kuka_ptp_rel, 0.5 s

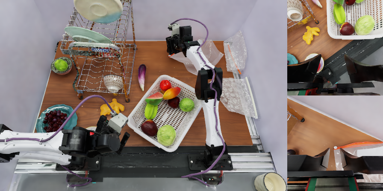R joints 10 149 133 -24 -12 -11, 649 -163 72, 70 34 -62, 44 -90 0, 38. L joints -89 45 39 -51 -38 -40, 90 120 145, 62 -42 -66, -59 -81 -4, 85. Camera -171 13 954, 49 -1 -87, 0 -100 1

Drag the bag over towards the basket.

R: PTP_REL {A1 0.04, A2 0.15, A3 0.47, A4 -0.33, A5 0.06, A6 0.05}
R: GRIP(37.2)
L: PTP_REL {A1 -12.04, A2 18.92, A3 -10.36, A4 34.95, A5 -15.48, A6 1.62}
L: GRIP(85.6)
